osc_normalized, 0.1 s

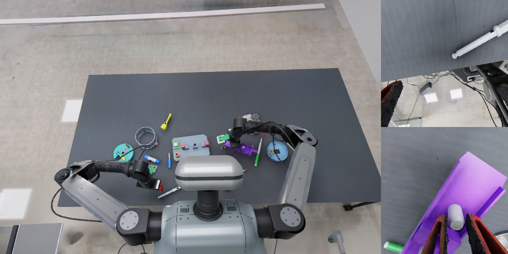R 400 -176 90, 1 1 -100, 99 10 1, 14. L 161 254 128, -18 -6 -98, -20 -98 9, 92. Camera 23 44 1189, 40 1 -92, -3 -100 -2

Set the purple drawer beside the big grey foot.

[0.014, 0.048, -0.044, -0.002, 0.001, 0.119, 1.00, 0.000, 0.000, 0.000, 0.000, 0.000, 0.000, -1.00]
